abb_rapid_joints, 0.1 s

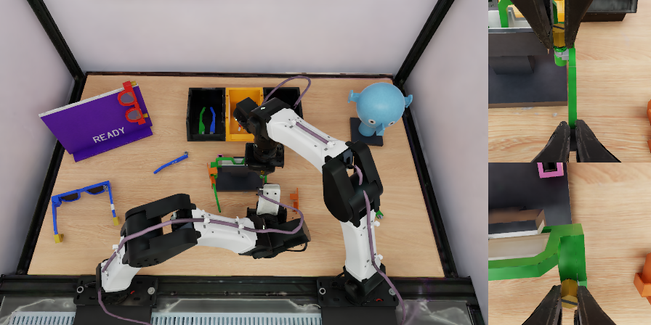R joints 37 118 99 -73 -2 41, 307 -68 97, -4 0 -100, -6 -100 0, 12. L joints -76 119 70 -15 -57 -62, 236 -76 65, 87 -3 -49, -3 -100 1, 5. Camera -164 -6 964, 50 -1 -87, 0 -100 1
T_ROB_R: MoveAbsJ [37.3,118.4,98.7,-72.5,-1.6,40.6], vmax, fine, tool0;
T_ROB_R: g_MoveTo 11.6;
T_ROB_L: MoveAbsJ [-75.8,119.0,69.5,-15.4,-56.6,-61.8], vmax, fine, tool0;
T_ROB_L: g_MoveTo 5.4;

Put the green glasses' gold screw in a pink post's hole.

T_ROB_R: MoveAbsJ [37.4,118.1,99.0,-72.1,-0.9,1.2], vmax, fine, tool0;
T_ROB_R: g_MoveTo 0.0;
T_ROB_L: g_MoveTo 0.0;
